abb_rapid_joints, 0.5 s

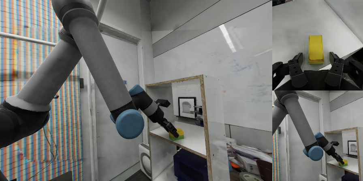R joints -202 -58 125 -198 -90 1, 616 -105 38, 59 -24 -77, -39 -92 0, 58. Camera 215 -374 244, 58 81 4, 81 -58 -6
MoveAbsJ [-202.0,-57.5,125.4,-197.5,-90.3,0.7], vmax, fine, tool0;
g_MoveTo 57.8;

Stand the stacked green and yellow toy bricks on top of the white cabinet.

MoveAbsJ [-202.0,-56.2,123.8,-197.5,-90.2,0.7], vmax, fine, tool0;
g_MoveTo 58.0;
